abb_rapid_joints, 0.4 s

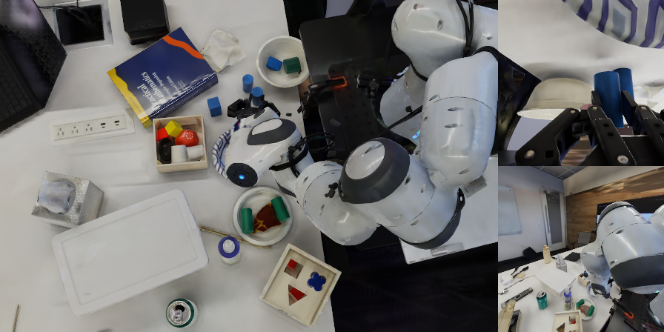R joints 62 74 -40 -134 19 155 119, 334 -156 59, -27 -73 -63, 94 -33 -1, 29. Camera 472 389 1379, -6 -27 -96, -98 21 0
MoveAbsJ [61.6,74.3,-39.9,-134.5,19.4,154.6,118.8], vmax, fine, tool0;
g_MoveTo 28.6;

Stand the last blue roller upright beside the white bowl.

MoveAbsJ [58.9,77.1,-38.0,-131.4,19.9,156.5,119.6], vmax, fine, tool0;
g_MoveTo 0.3;
